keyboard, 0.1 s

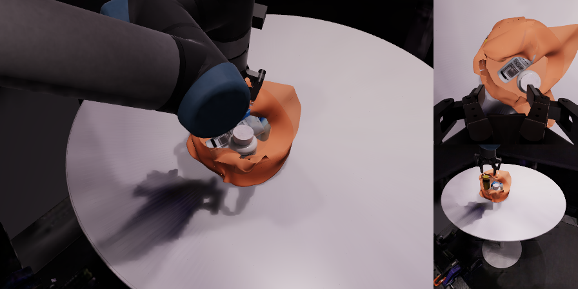R 7 540 597, -2 96 28, 96 10 -28, 58. Camera 727, 0 75 67, 100 0 0

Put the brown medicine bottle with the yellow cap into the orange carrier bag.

-
